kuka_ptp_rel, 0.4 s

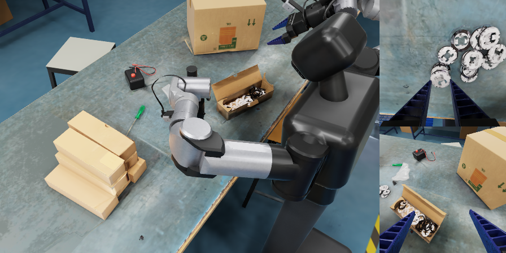R joints 75 -79 -109 -139 -112 49 -76, 342 -325 275, 78 20 -59, 27 -96 4, 103. L joints -96 62 -80 -98 101 83 21, 377 157 43, 0 0 -100, 17 -99 0, 37. Camera -51 758 984, 39 -53 -75, -80 -59 0

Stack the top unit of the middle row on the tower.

L: PTP_REL {A1 0.99, A2 -0.47, A3 -0.59, A4 0.07, A5 -0.98, A6 -1.12, A7 0.00}
L: GRIP(35.1)
